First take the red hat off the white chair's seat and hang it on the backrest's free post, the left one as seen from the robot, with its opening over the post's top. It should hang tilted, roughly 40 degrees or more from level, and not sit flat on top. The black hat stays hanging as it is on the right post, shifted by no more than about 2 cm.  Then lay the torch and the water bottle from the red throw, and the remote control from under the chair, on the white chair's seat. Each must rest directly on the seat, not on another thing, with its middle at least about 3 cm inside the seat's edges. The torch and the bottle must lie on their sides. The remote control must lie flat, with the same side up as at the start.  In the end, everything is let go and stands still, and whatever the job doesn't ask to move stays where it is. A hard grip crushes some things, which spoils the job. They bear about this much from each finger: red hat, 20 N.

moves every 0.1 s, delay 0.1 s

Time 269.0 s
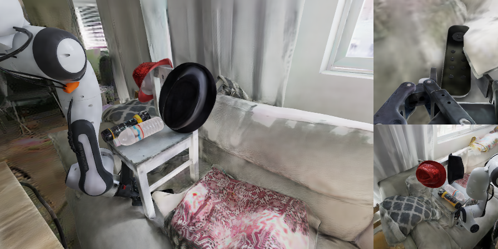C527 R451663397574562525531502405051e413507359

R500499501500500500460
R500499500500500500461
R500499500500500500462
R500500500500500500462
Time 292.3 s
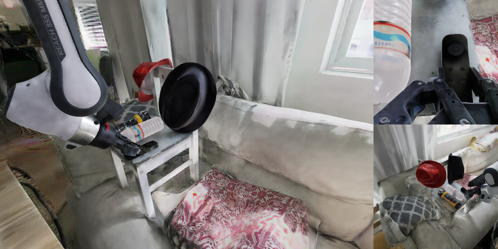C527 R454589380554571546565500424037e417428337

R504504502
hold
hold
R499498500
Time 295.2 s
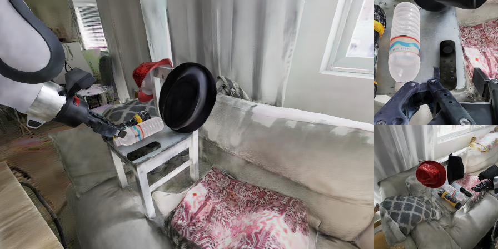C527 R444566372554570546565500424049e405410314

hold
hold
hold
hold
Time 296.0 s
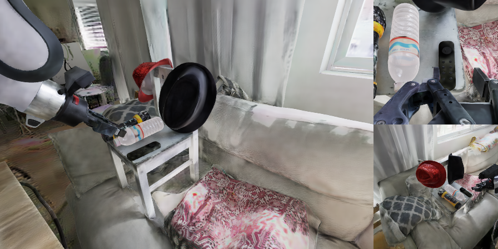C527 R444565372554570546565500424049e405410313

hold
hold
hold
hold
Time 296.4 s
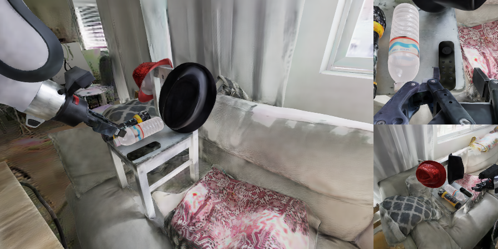C527 R444565372554570546565500424049e405410313

hold
hold
hold
hold
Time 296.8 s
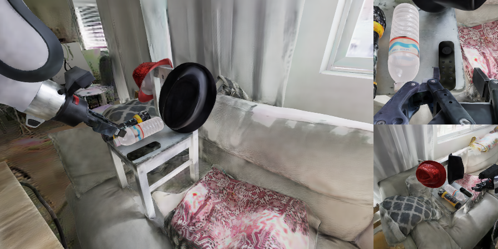C527 R444565372554570546565500424049e405410313

done
